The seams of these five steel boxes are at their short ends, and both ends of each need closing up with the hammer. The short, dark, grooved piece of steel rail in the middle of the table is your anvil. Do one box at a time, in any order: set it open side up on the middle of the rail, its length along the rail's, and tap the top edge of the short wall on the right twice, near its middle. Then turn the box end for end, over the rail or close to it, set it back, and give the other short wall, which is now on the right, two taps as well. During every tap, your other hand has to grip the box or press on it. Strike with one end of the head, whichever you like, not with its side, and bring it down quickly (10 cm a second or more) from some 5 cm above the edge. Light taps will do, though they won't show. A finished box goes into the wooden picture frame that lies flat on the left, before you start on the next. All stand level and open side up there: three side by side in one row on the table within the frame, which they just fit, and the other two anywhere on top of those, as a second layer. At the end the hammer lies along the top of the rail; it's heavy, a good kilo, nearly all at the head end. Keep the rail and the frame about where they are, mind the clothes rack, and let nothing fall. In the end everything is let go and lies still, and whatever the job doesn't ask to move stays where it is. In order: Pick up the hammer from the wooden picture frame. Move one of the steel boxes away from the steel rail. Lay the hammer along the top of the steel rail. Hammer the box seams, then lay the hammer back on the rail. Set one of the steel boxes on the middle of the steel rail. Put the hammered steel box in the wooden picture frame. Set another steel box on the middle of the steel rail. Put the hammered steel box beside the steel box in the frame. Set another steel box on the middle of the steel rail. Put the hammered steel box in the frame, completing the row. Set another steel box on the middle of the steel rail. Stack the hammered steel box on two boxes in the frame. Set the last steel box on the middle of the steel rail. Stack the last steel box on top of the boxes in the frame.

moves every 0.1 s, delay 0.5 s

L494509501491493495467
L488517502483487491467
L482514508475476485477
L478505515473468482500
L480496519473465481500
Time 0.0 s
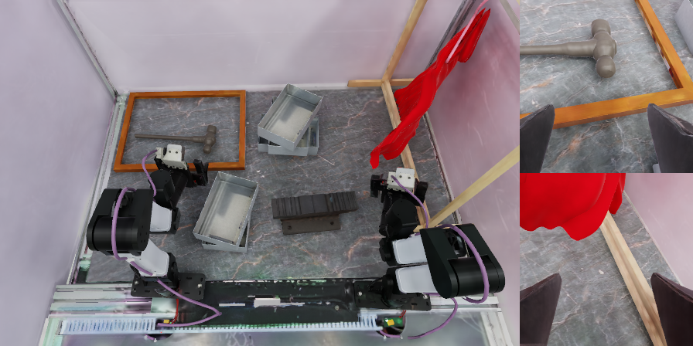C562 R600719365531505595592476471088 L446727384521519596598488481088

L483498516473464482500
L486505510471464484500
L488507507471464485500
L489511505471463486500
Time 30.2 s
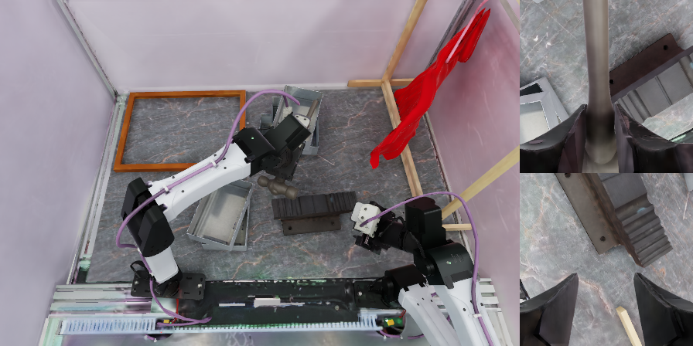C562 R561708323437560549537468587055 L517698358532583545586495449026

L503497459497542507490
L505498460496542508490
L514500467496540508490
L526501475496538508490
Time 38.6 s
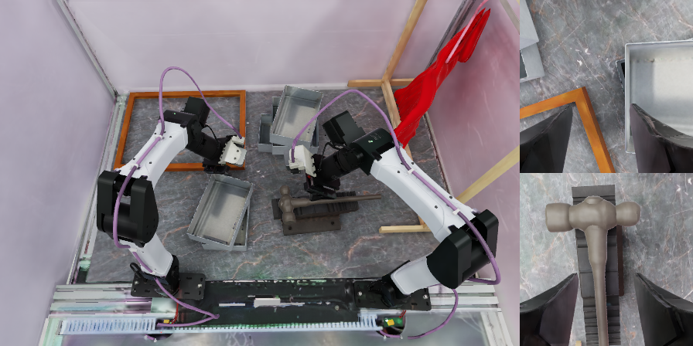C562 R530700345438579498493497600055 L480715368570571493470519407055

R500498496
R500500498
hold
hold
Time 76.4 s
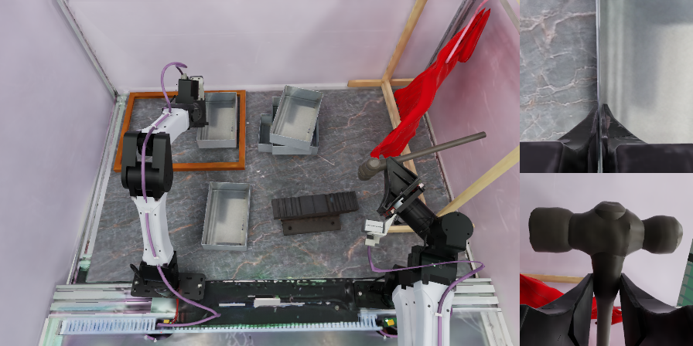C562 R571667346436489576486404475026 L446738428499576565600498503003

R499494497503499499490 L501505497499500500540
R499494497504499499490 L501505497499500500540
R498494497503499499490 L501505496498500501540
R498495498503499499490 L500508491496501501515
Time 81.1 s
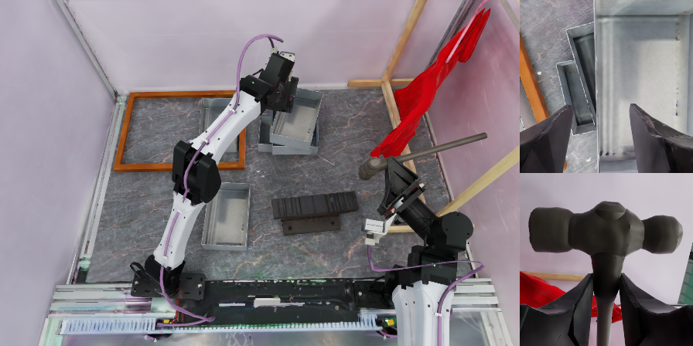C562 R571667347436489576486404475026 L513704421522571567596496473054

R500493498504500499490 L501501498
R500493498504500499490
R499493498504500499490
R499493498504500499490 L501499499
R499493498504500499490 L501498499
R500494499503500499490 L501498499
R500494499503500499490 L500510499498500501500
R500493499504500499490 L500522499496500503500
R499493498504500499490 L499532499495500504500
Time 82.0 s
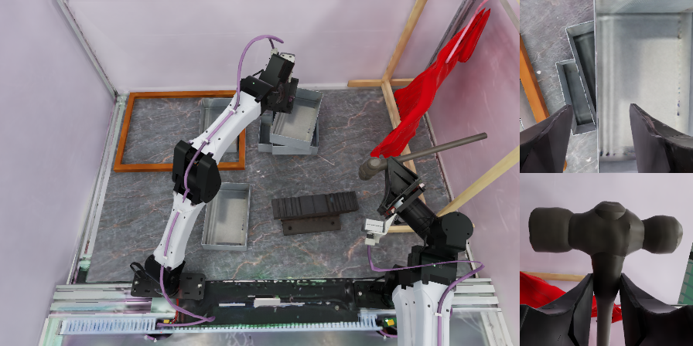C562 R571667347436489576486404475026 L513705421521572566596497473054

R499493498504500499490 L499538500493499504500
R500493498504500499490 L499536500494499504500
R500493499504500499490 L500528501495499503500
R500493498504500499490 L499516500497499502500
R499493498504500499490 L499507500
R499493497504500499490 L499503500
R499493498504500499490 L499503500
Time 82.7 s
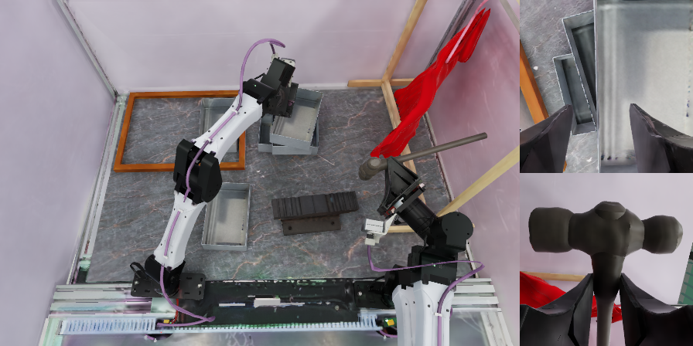C562 R571667347436489576486404475026 L513713420519575563596498473054

R500494499503500499490 L499503500
R500494499503500499490 L499503500
R500494499503500499490 L499503500
R499493498504500499490 L499502500
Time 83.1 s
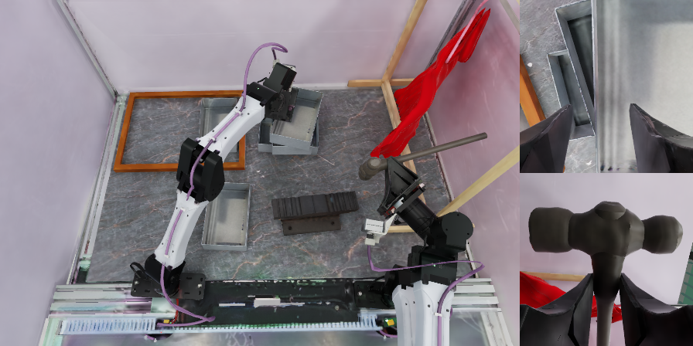C562 R571667347436489576486404475026 L513716420518577561596499474054

R499493498504500499490
R500493498504500499490 L499498500
R500494499503500499490 L499496500
R500494499503500499490 L500497501
R499493498504500499490 L500498500
R499493498504500499490
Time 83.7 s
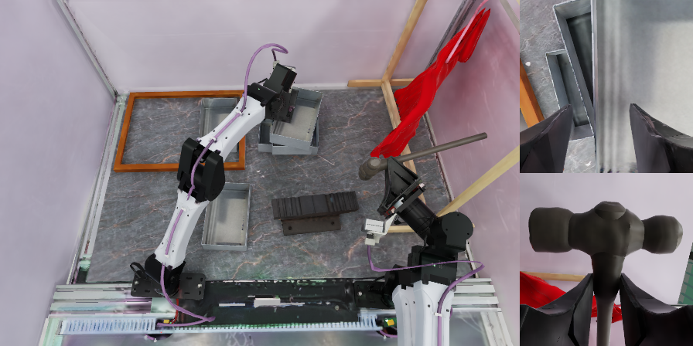C562 R571667347436489576486404475026 L513717420517578561597499474054

R499493498504500499490
R500494499503500499490
R500494499503500499490
R500493498504500499490
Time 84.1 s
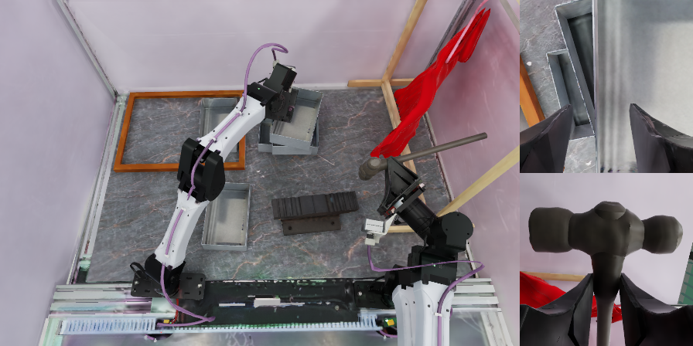C562 R571667347436489576486404475026 L513716420517577561597499474054

R499493498504500499490
R499493498504500499490 L498501500500500500460
R500493498503500499490 L497501500500500500460
R500494499503500499490 L498502500500500500460
R500493498504500499490 L498501500500500500484
R499493498504500499490 L498500501500500500490
R499493498504500499490
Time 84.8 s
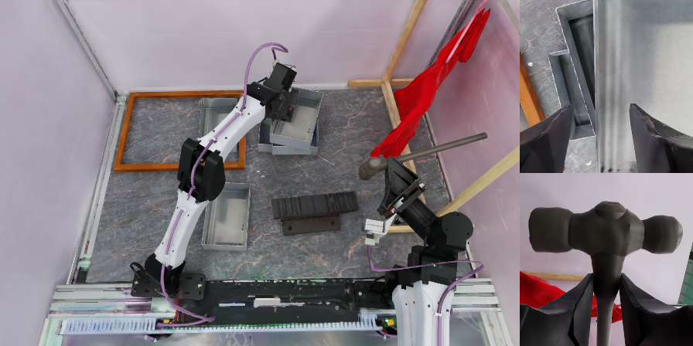C562 R571667347436489576486404475026 L513716420517577561597499474030

R499494498503500499490 L505485504504502496500
R500494499503500499490 L511470508508504492500
R500494499503500499490 L519446505513512489498
R500494499503500499490 L528423501517520485498
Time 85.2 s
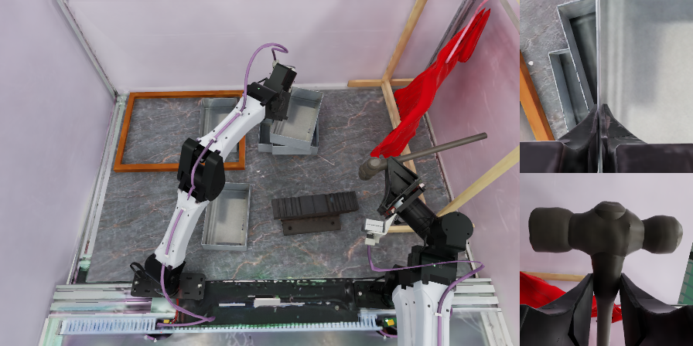C562 R571667347436489576486404475026 L512717420517577561597500474003

R499493498504500499490 L529418479515530487498
R499493498504500499490 L528414458512537488498
R499493498504500499490 L528417440511542490498
R500494499503500499490 L530423432510544491498
R500494499503500499490 L535439425510546493498
R500494499503500499490 L538456421508548495498
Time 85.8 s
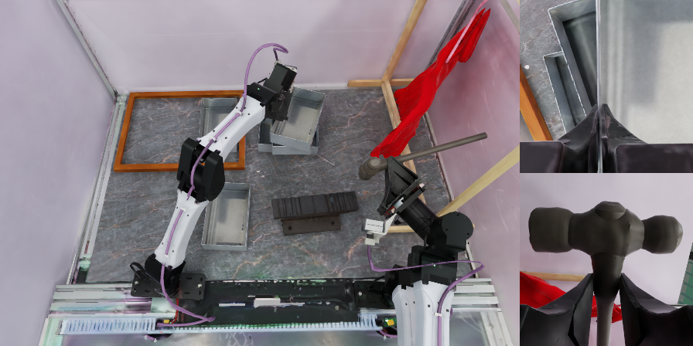C562 R571667347436489576486404475026 L515715417526578557592498462003

R499493498504500499490 L538469422508548496498
R499493498504500499490 L537473425509547495498
R500493498504500499490 L538471428512545492498
R500494499503500499490 L540467430514545489498
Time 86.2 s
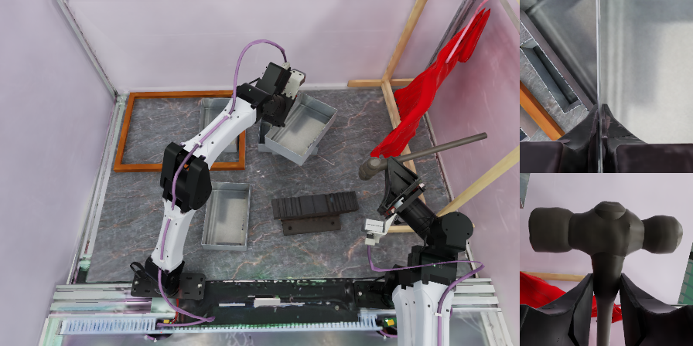C562 R571667347436489576486404475026 L518704401543577548577497436003

R500494498503500499490 L536467443513537486498
R499493498504500499490 L532468456511529483498
R499493498504500499490 L521478474507518485498
R499494498503500499490 L513486485505511487498
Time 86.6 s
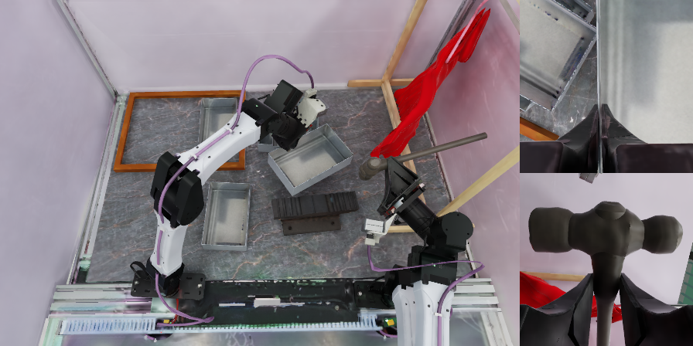C562 R571667347436489576486404475026 L527707375555581523540499408003

R500494499503500499490 L509486492504508489498
R500494499503500499490 L507484492503507490498
R500494499503500499490 L510474493503506489498
R499493498504500499490 L509473494503506489498
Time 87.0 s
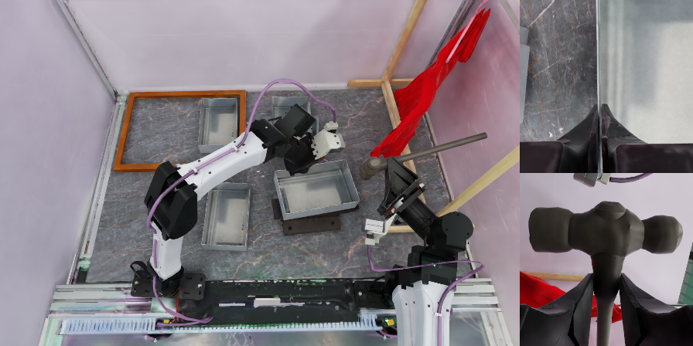C562 R571667347436489576486404475026 L532709361560579511517501401003

R499493498504500499490 L509473494503506489498
R500494498503500499490 L509473494503506489498
R500494499503500499490 L508473494503506490498
R500494498503500499490 L508473494503505490498
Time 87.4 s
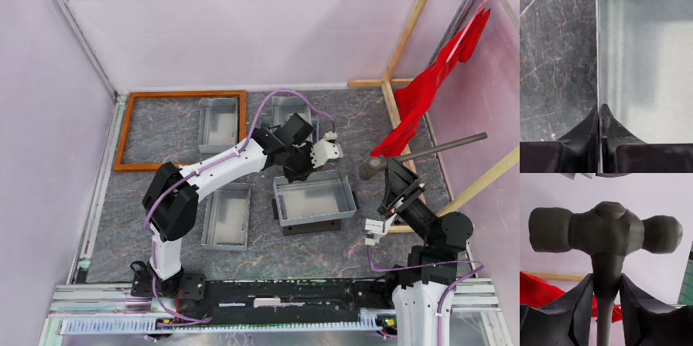C562 R571667347436489576486404475026 L532713361560579510516501401003

R499494498503500499490 L508473494503505490498
R499493498503500499490 L508476496502504491498
R499494499 L508484498501503494498
R500495499 L506495500500501497498
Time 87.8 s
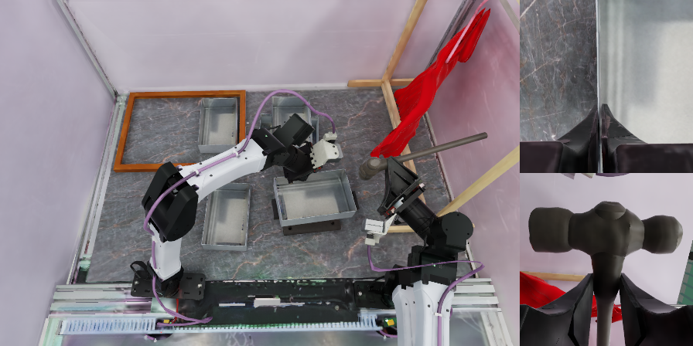C562 R571667347436489576486404475026 L532713360561579510514501401003

R500497499 L503503501
R500498499 L502504502
L502504502
L501504502
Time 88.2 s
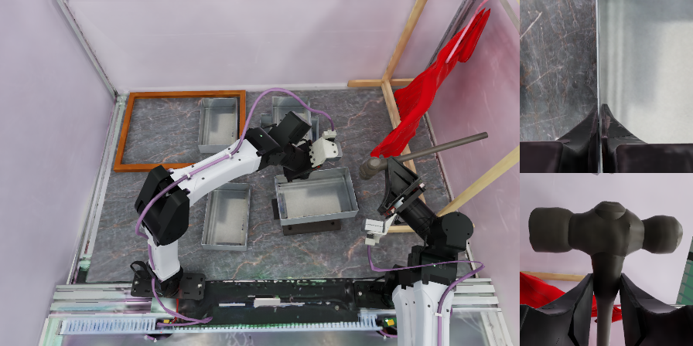C562 R571666346436489576485405474026 L533706359568573509511503401003

L501504501
L500504502
L501504502
L500504502
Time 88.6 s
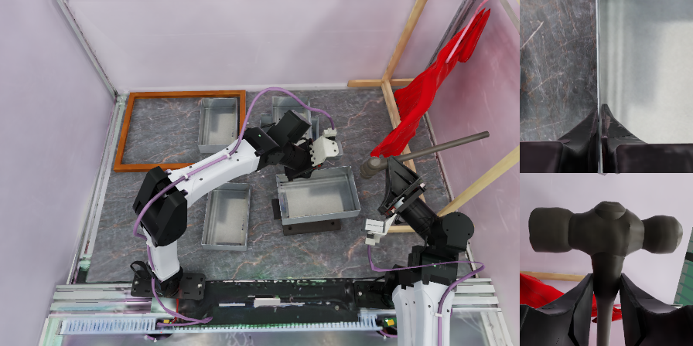C562 R571666346436489576485405473026 L534705359568573509510503401003

L501503501
L500501501
L500499501
L500498502
L500499501
L499500501
hold
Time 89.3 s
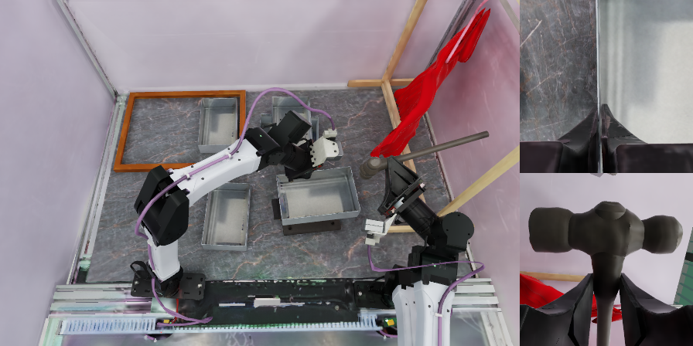C562 R571666346436489576485405473026 L534707359568573509510502401003

hold
R499505503501499500490 L498512500497500504498
R498511505 L498522500494500507498
R496519506502497500490 L498529499493500508498
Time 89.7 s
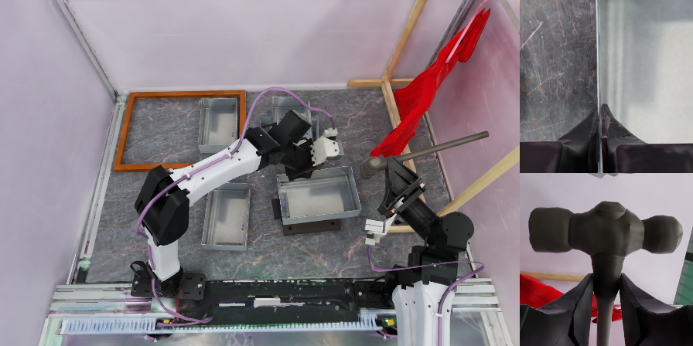C562 R571666346436489576485405473026 L534706359568573509511502401003

R494524506503496500490 L496533497493500508498
R495523506503497500490 L493527495495500506498
R496516504503497500490 L493519495497500504498
R497503500505498499490 L493514495498500503498
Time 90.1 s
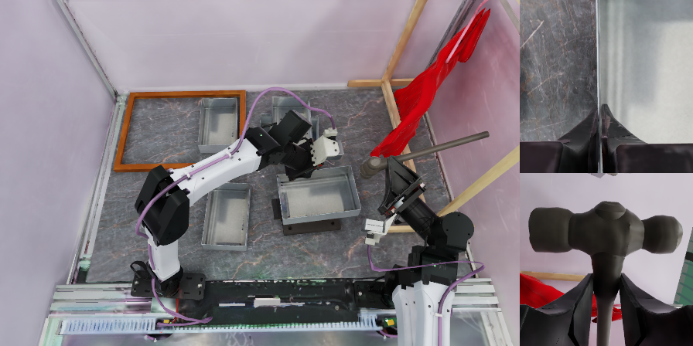C562 R571666346436489576485405473026 L535707360567574509511502401003

R499494498507499499490 L493515494497500503498
R499512500499499500490 L493515494498501503498
R499535503489499502490 L493514494498501503498
R499559503479499504490 L493514494498501503498
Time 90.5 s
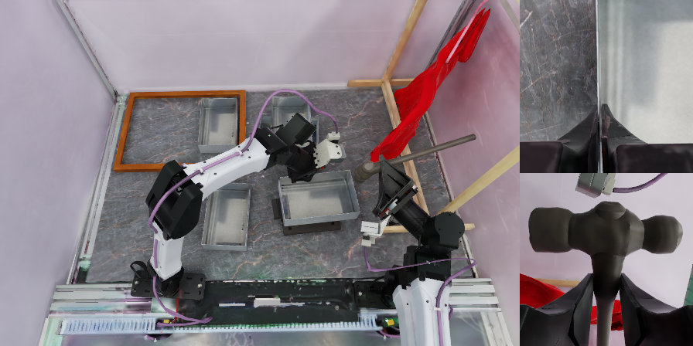C562 R569677349433491574487403478026 L535714360564577506511499401003

R500576503471499506490 L493514494497501503498
R499585498466499507490 L493514494497501503498
R497586493465498507490 L493513494498501503498
R496523495491497502490 L493513494497501503498
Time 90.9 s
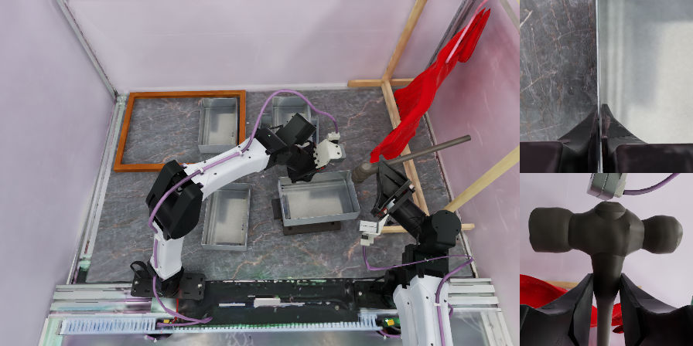C562 R569678350433492574487403478026 L535714360564577506512499401003

R495478498510496498490 L493513494497501503498
R493446494524495496490 L493513494497501504498
R492416489536495493490 L493513494497501504498
R492418488535495493490 L493513494497501504498
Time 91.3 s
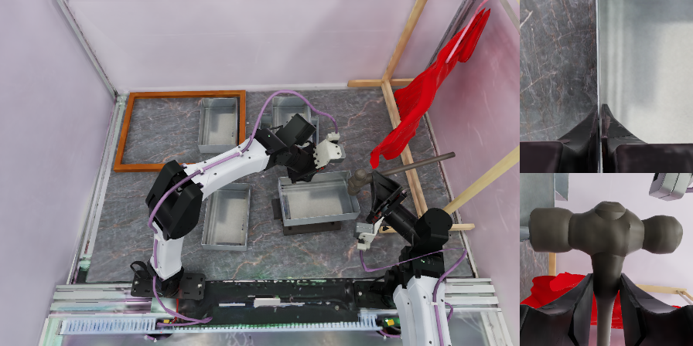C562 R570694351436505576491400500026 L535714360564576507512499401003

R492428487530495494490 L493513494497501504498
R492467491514495497490 L493513494497501504498
R493509496496495500490 L493513494497501504498
R493543498482495503490 L493513494497501504498
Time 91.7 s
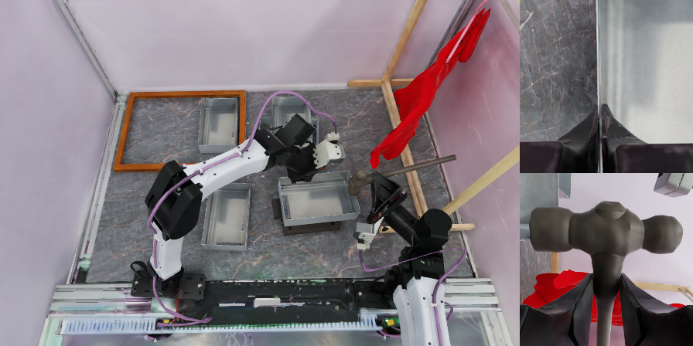C562 R571692352436503577490401496026 L535714360564576507512499401003

R494566499473495505490 L493513494497501504498
R494580495467495507490 L493513494497501504498
R493588491464495507490 L493513494497501504498
R493526493490495502490 L493513494497501504498
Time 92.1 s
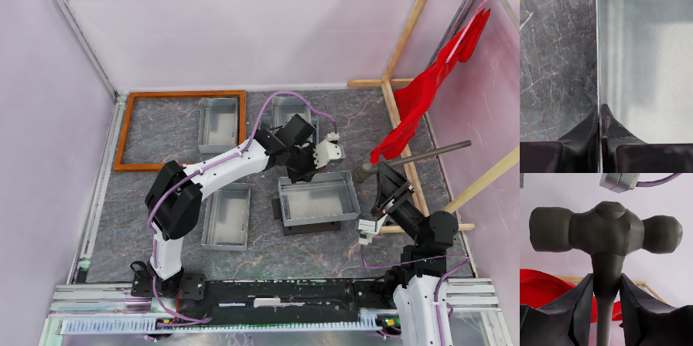C562 R571680351436492577487403479026 L535714360564576507512499401003

R492474496512494498490 L493513494497501504498
R495451493517496497490 L491499497497496505498
R498430491522497496490 L490486500497492506498
R499418487524498495490 L483470504499475503498
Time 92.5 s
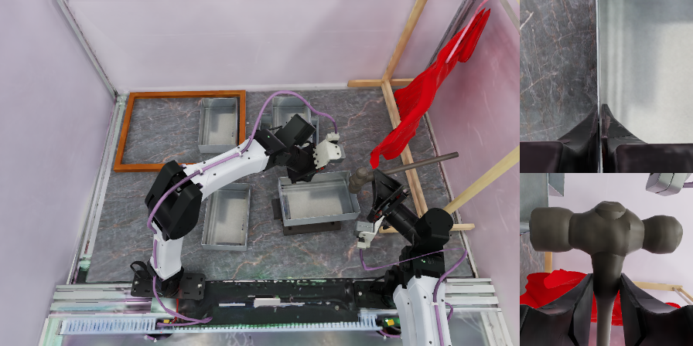C562 R571694351437506577491400500026 L535714360564576507512499401003

R500414484525499495490 L476454507501459500498
R497429483521498495490 L464459498501448501498
R494449483516496496490 L453464487500443501498
R493469488510495498490 L451473478500442501498
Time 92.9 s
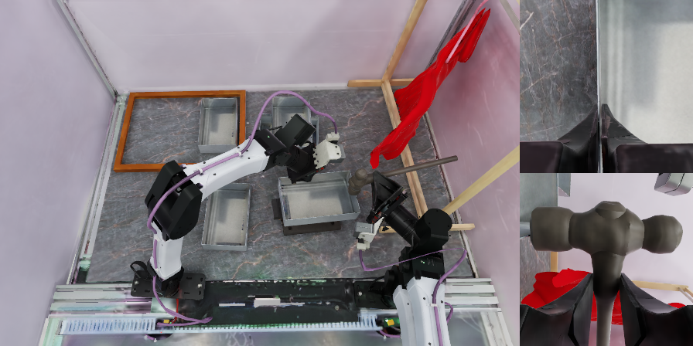C562 R571689351437503578490401495026 L534714360563577508515498401003

R494481491506495498490 L452482477501441500498
R494484493505496499490 L458488480503440499498
R494484493505496499490 L462488482504440498498
R494484493505496499490 L470487484507442495498
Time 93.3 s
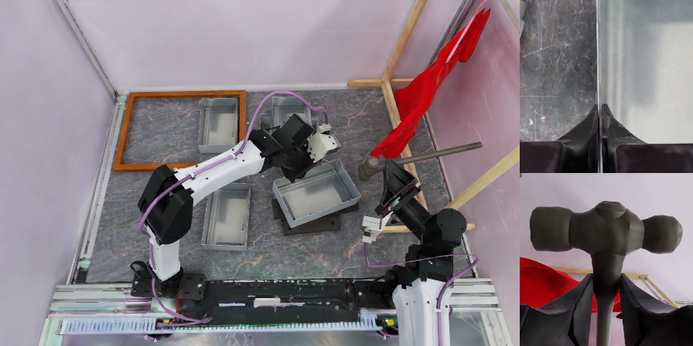C562 R573672349440492579486403479026 L525708358550581531555499416003

R494484493505496499490 L475487485509444493498
R494484493505496499490 L479489487510450493498
R496485494505497499490 L481493489510455493498
R498488496505498499490 L486497494508464495498
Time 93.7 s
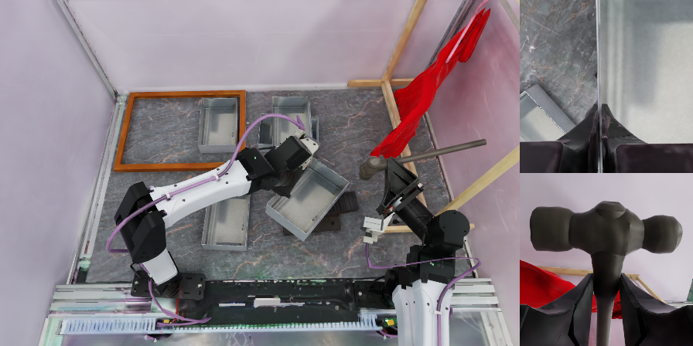C562 R573671349439492579485403479026 L516708348526583549588500452003

R500492498504500499490 L492502497507471497498
R501494499504501499490 L496507502506481501498
R500494499504501499490 L498508506507489504498
R500494499504501499490 L498502510507494505498
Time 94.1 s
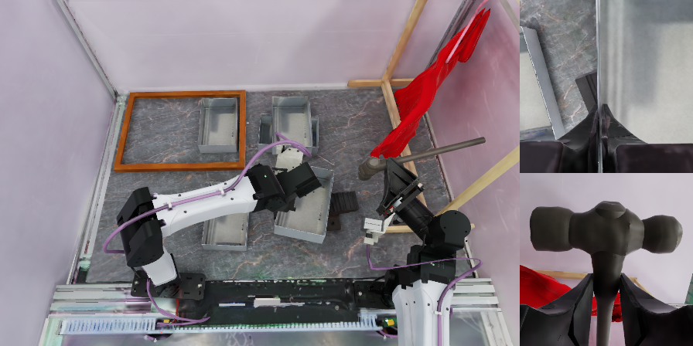C562 R571669347437491577486404477026 L513709341509582557599497488003

R501494500504501499490 L497504509506496506498
R501495500504501499490 L497503509505497506498
R501495500504501499490 L496503508504497505498
R501495500504501499490 L496502508504497505498
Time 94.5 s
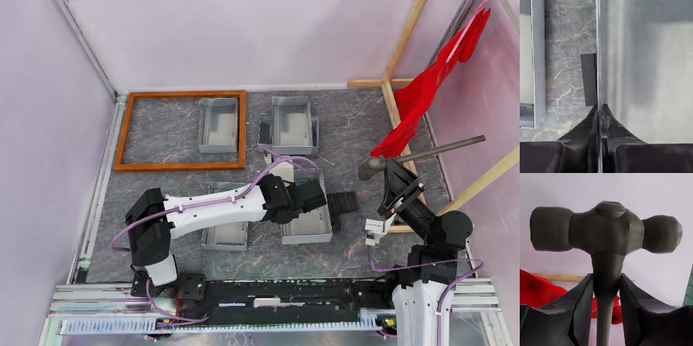C562 R571669347436491576486404477026 L512713338500582558600495507003

R501495500504501499490 L496502507504497504498
R501495500504501499490 L496502507504497504498
R501495500504501499490 L496502507504498505498
R501495500504501499490 L495501507503498505498
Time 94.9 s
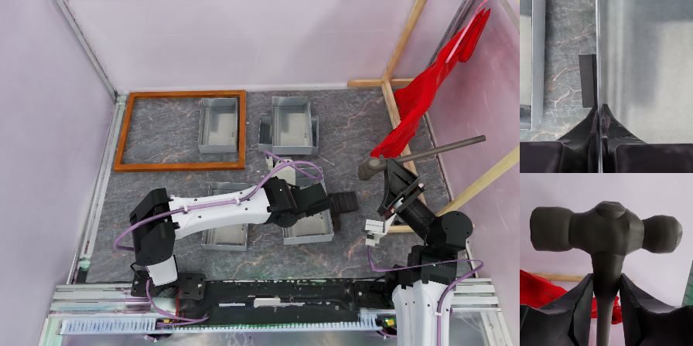C562 R571669347436491576486404477026 L513714338498581559600496508003

R501494500504501499490 L495501507503498504498
R500494499504500499490 L495500506503498504498
R500494499504500499490 L495500505502499503498
R499494498504500499490 L495500505502499503498
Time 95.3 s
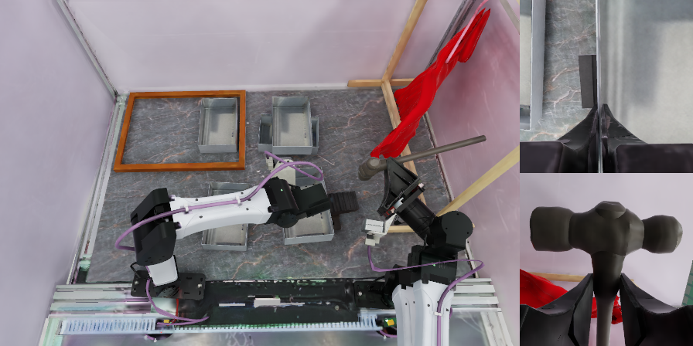C562 R571668347436491577486404477026 L513714338497580560600497509003

R499494498504499499490 L495500505502499503498
R499494498504500499490 L495500505502499503498
R499495499504500499490 L495500505503499503540
R498494498504499499490 L494500505503499502540
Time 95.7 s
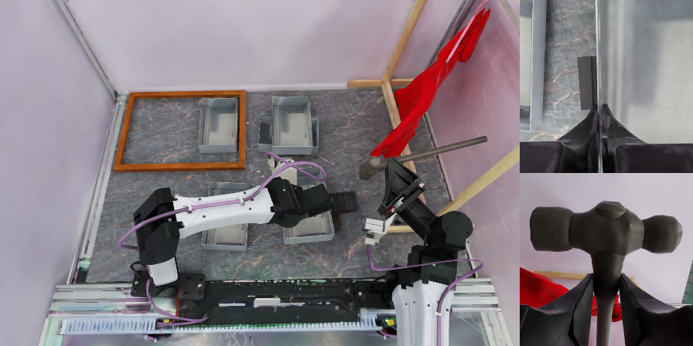C562 R572668347437491577486404477026 L513714338496580560600498509003

R499495499504500499490 L494500505502499502540
R500493499504500499490 L493498503502500502520
R499492498505500499490 L493498502501500502516
R500491498505500499490 L494498501501500502508
R500491498505500499490 L494499499
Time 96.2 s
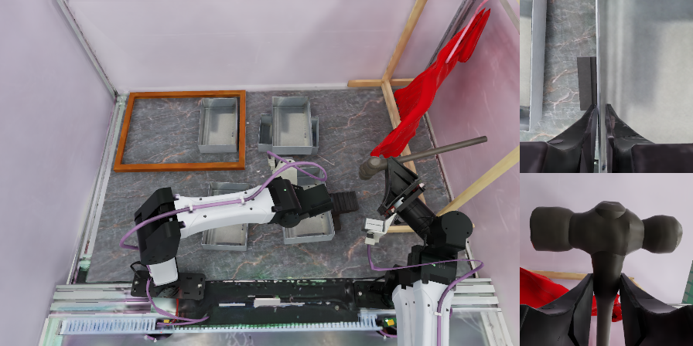C562 R572669347437491577486404477026 L514715339495579561599498510041

R500490498505500499490 L495499499
R499489497505499499490 L496499498
R499489497505499498490 L500485494496506501500
R498489497505499498490 L504472490493511502500
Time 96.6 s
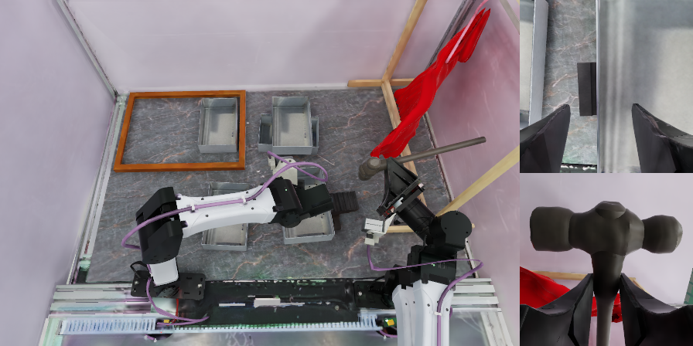C562 R572670347437491577487403478026 L513715340494578562599498511059

R498489497505499498490 L516457497491527501500
R498488496506499498490 L529447505490541499500
R498489496506499498490 L529458514491551501500
R498489497505499498490 L527470518492556503500
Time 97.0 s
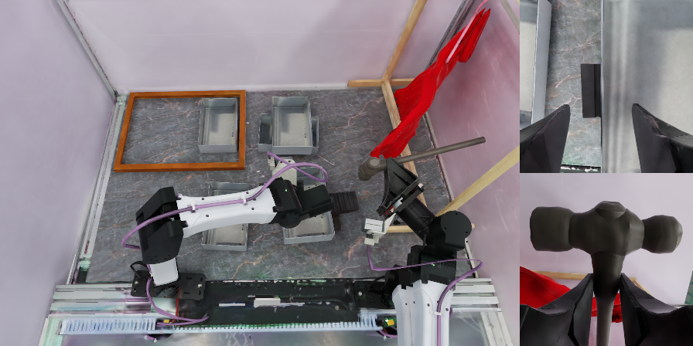C562 R572670348437491577487403478026 L512715340493578562599500511059

R499489497505500499490 L527483519494559503500
R499489498505500499490 L530487519495560502500
R499489497506500499490 L529492518495561501500
R499489498505500499490 L528497516495562501500
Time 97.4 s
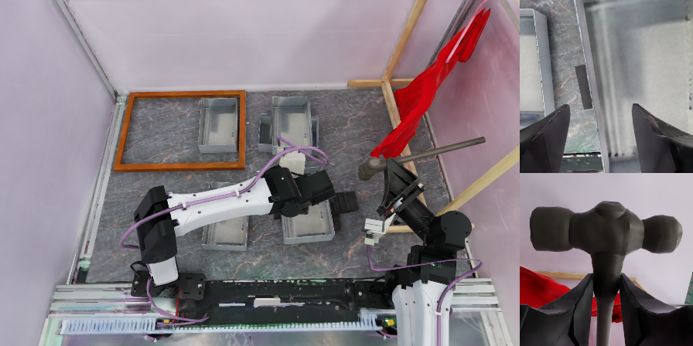C562 R572670347437491577487403478026 L516703343506582557599503486059

R499489498505500499490 L528502515495562500500
R499489498505500499490 L529503515496562498500
R499489497505500499490 L531503519498558495500
R499489497505500499490 L531504522499554493500
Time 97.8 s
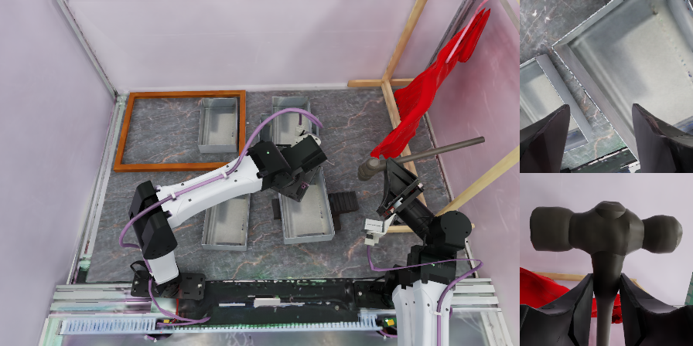C562 R571670347436491577487403478026 L518699351526588541577507437059

R500489498505500499490 L527516521498540494500
R500490498505500499490 L524526518496529496500
R500490498505500499490 L520533506494519499500
R499489497506500498490 L519531500493513499500
